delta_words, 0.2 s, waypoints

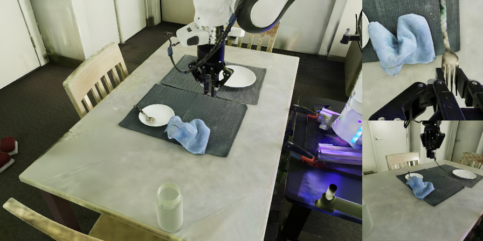R 87 470 719, 5 100 3, 86 -3 -51, 21. Camera 703, 0 63 78, 100 0 0

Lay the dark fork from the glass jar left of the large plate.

R right 5 down 32 away 88 tipaway 9 cw 26 tipright 6 close 21
